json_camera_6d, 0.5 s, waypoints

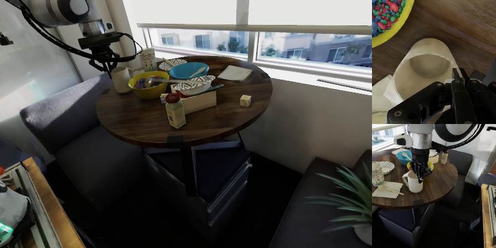R -334 -215 828, 12 78 61, -90 35 -27, 4. Camera 378, -13 -78 -61
{"arm": {"position": [-0.334, -0.215, 0.828], "rotation": [0.422, 0.513, -0.747, -0.899, 0.347, -0.269], "gripper": 0.004}}

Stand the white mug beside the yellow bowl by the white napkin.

{"arm": {"position": [-0.333, -0.217, 0.830], "rotation": [0.419, 0.514, -0.748, -0.899, 0.348, -0.265], "gripper": 0.000}}
